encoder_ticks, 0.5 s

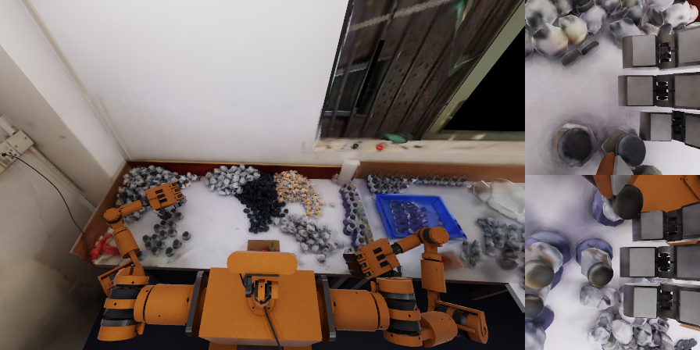R joints 111 -30 -85 -84 -31 -122 85, 223 -465 77, 32 -12 -94, -48 -88 -5, 24, tips -133 -55 130, -133 -94 127, -97 -109 120, -76 -135 108. L joints -105 -57 -125 70 -97 -95 -80, 528 527 44, 0 36 -93, 99 -11 -4, 19, tips -133 64 125, -132 103 118, -89 111 117, -66 135 106. Camera -122 -3 1133, 65 1 -76, 3 -100 1
3311,1703,1082,1098,1697,665,3013,24,-133,-55,130,-133,-94,127,-97,-109,120,-76,-135,108,853,1403,631,2840,945,970,1139,19,-133,64,125,-132,103,118,-89,111,117,-66,135,106

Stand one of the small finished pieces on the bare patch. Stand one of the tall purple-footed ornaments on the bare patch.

3313,1702,1080,1096,1698,665,3017,19,-133,-55,129,-133,-94,126,-94,-106,118,-73,-132,106,816,1414,640,2851,953,967,1095,19,-133,64,125,-133,104,118,-91,113,118,-68,137,107
